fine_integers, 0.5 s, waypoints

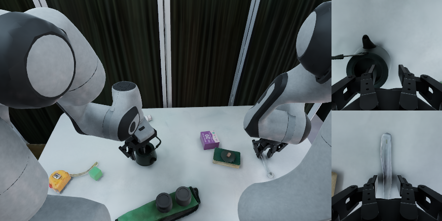R 396 -376 25, 0 0 -100, 5 -100 0, 35. L 367 143 74, -1 0 -100, -70 72 0, 40. Camera -152 0 781, 73 4 -68, 2 -100 -3
39552,-37556,2476,-31377,-738,-36,3493,36693,14309,7425,11795,-29015,23,3994

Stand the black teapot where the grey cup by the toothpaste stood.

39568,-37575,2460,-31376,-738,-31,3535,37462,14267,6213,11884,-29137,41,4013
